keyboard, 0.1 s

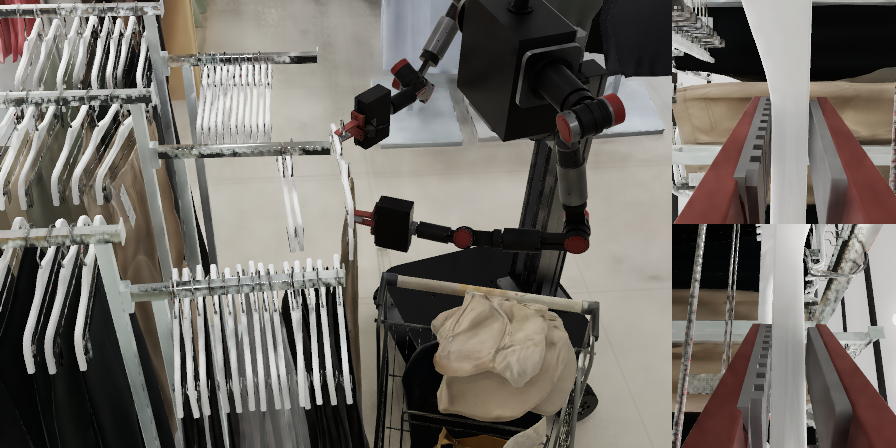R 10 1181 1688, -71 1 -70, -1 -100 0, 13. L 42 1414 1660, -95 0 31, 0 100 0, 13. Base. Head 0 32. Camera 2384, 0 66 75, 100 0 0

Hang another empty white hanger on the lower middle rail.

R> d5 r2 s18 q1 x13 L> x13
